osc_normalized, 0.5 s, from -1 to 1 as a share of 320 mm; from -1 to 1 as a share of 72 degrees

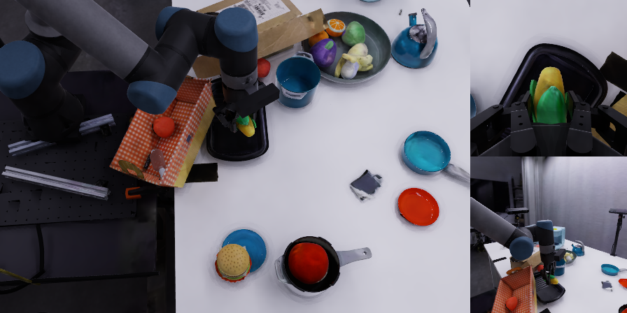R 493 -103 88, 4 -8 -100, -87 -49 0, 43. Camera 450 -618 926, 2 45 -89, 100 -6 -1

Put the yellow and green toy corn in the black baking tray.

[-0.009, 0.005, -0.016, 0.000, 0.000, 0.000, 0.93]
